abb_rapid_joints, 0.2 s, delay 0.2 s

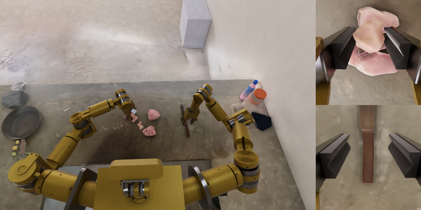R joints -41 57 59 -93 50 119 42, 437 -310 51, 4 1 -100, 8 -100 0, 51. L joints 13 94 -12 -48 -68 85 54, 515 98 39, 11 -8 -99, -86 49 -13, 37. Camera -106 -49 1265, 50 -3 -86, -4 -100 2
T_ROB_R: MoveAbsJ [-41.3,56.9,59.0,-93.3,50.3,118.5,41.6], vmax, fine, tool0;
T_ROB_R: g_MoveTo 50.7;
T_ROB_L: MoveAbsJ [12.8,93.7,-11.9,-48.0,-67.8,85.1,54.3], vmax, fine, tool0;
T_ROB_L: g_MoveTo 36.7;

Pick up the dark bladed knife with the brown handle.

T_ROB_R: MoveAbsJ [-44.0,57.4,58.0,-90.2,48.9,115.3,40.0], vmax, fine, tool0;
T_ROB_R: g_MoveTo 7.4;
T_ROB_L: MoveAbsJ [12.3,93.5,-12.2,-48.7,-68.0,85.9,54.0], vmax, fine, tool0;
T_ROB_L: g_MoveTo 51.8;
